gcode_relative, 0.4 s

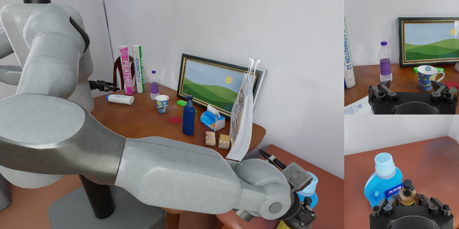R 355 -803 135, 70 -24 -67, -32 -95 1, 35. L 297 209 211, 95 -15 -28, -15 -99 1, 89. Camera -108 -781 614, 56 65 -51, 76 -65 0

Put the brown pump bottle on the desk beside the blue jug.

T1 G91 G1 X9.6 Y-53.7 Z-36.5 A0.4 B0.0 C-8.9 S0.0
